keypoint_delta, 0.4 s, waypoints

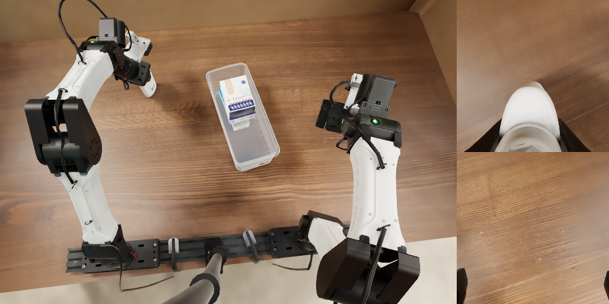R 280 678 343, 14 82 55, 97 1 -26, 94. L -273 775 537, 14 91 39, 95 -1 -32, 31. Camera 858, -1 94 35, 100 1 0

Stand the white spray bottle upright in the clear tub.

R500500500495500501504500499 L544422473500498503515497506
